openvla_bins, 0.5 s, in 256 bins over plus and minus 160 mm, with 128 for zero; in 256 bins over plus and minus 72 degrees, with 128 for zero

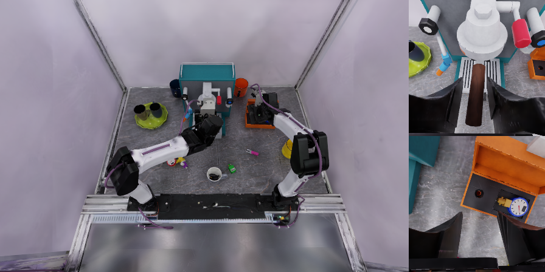R 279 -101 1035, -14 -20 97, 95 -29 8, 62. L 2 -88 876, -4 -70 71, 100 -3 2, 40. Camera 951, -1 -50 -87

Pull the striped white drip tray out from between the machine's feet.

128 128 127 128 128 128 190 128 128 128 128 128 128 124
